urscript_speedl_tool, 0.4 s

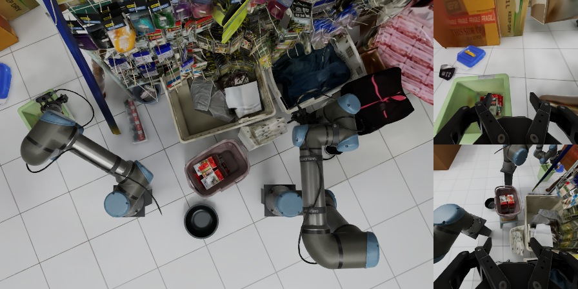R 326 1402 180, -48 85 -22, -39 2 92, 88. L -904 1835 423, -37 76 53, 86 6 51, 88. Camera 2106, 0 100 9, 100 0 0

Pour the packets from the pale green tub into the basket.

speedl(in_tool([0.000, 0.000, 0.000, 0.00, 0.00, 0.00]), a=5) # right
rq_move(0) # right
speedl(in_tool([-0.076, -0.007, 0.043, 0.05, 0.03, -0.05]), a=5) # left
rq_move(0) # left
